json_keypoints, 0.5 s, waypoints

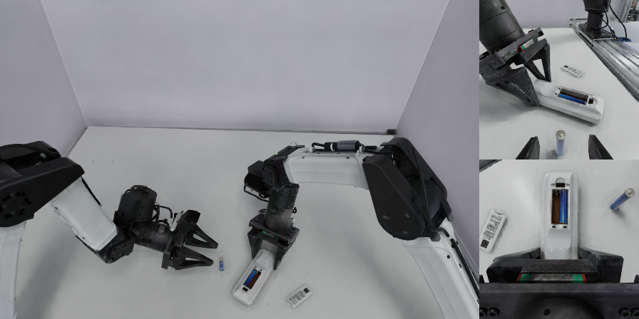R 241 -65 15, -42 19 -89, 50 86 -5, 50. L 224 64 62, -17 -96 -22, -98 17 3, 40. Camera -165 1 671, 76 0 -66, 1 -100 2
{"right": {"points": [291.3, -87.7, 122.1, 223.9, -94.8, 17.1, 259.1, -34.4, 13.7]}, "left": {"points": [244.3, 178.9, 89.0, 194.3, 68.8, 63.2, 252.9, 58.7, 61.3]}}

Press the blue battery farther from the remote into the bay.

{"right": {"points": [291.3, -87.7, 122.1, 226.5, -90.4, 16.9, 256.5, -38.9, 14.0]}, "left": {"points": [242.0, 161.3, 59.4, 193.6, 50.5, 33.5, 252.9, 41.0, 32.7]}}
